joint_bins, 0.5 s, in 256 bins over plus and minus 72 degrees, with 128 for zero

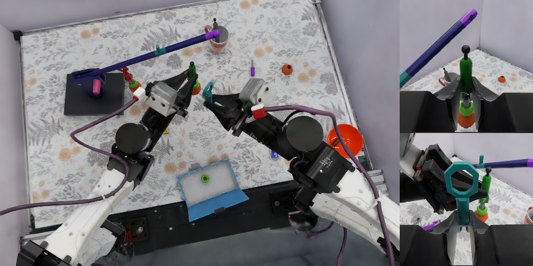R joints 40 60 57 2 -5 2, 278 -44 352, 70 71 -3, 71 -70 -1, 14. L joints -40 83 53 42 5 -2, 357 -11 322, 70 -69 20, -70 -71 0, 14. Camera 116 9 883, 18 -3 -98, -18 -98 0

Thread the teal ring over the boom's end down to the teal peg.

128 128 128 128 128 128 0 126 130 122 143 127 128 0
